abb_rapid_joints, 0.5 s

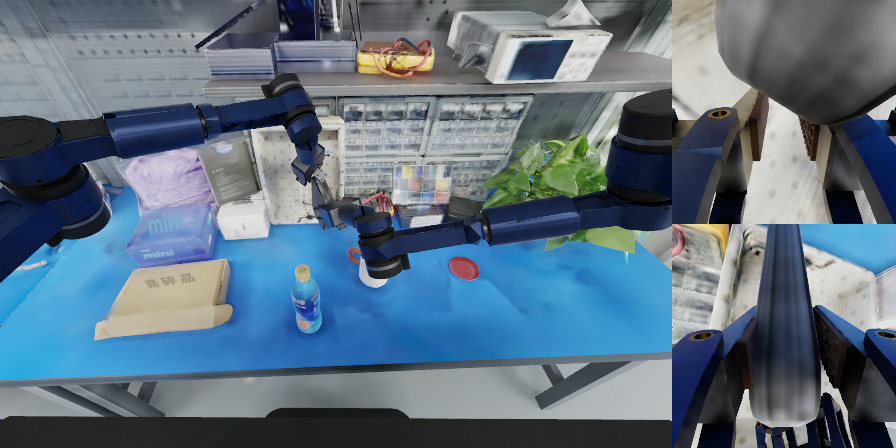R joints -9 81 -79 -160 -58 87, 623 31 152, 79 28 -54, -40 91 -11, 30. L joints -10 86 -41 113 -64 -118, 716 81 192, 68 7 -73, -61 60 -51, 20. Torso joints 28. Base. Camera 19 0 644, 73 1 -68, 1 -100 0
T_ROB_R: MoveAbsJ [-8.7,81.1,-78.5,-159.7,-58.0,87.4], vmax, fine, tool0;
T_ROB_R: g_MoveTo 29.7;
T_ROB_L: MoveAbsJ [-10.0,85.7,-41.0,112.7,-64.2,-117.5], vmax, fine, tool0;
T_ROB_L: g_MoveTo 19.6;
Set_torso [28.4];
Set_base [0.0,0.0,0.0];

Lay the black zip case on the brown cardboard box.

T_ROB_R: g_MoveTo 19.3;
T_ROB_L: g_MoveTo 35.0;
Set_base [0.0,-0.1,0.0];
